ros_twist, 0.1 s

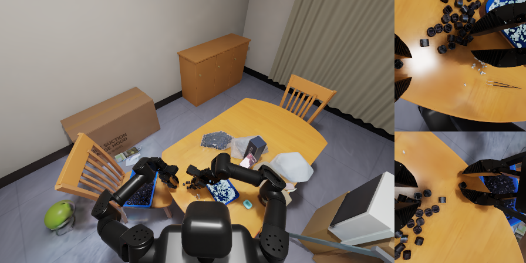R 394 62 83, 15 48 -86, 96 -28 1, 21. L 404 180 50, -24 -43 -87, -91 42 5, 26. Camera -62 22 1109, 67 1 -75, 0 -100 -1

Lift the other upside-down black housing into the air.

right_twist: {linear: {x: -0.006, y: 0.062, z: -0.104}, angular: {x: 0.01, y: 0.03, z: 0.02}}
right_gripper: {position: 0.021}
left_twist: {linear: {x: 0.021, y: 0.045, z: 0.143}, angular: {x: -0.90, y: 0.84, z: 0.39}}
left_gripper: {position: 0.027}
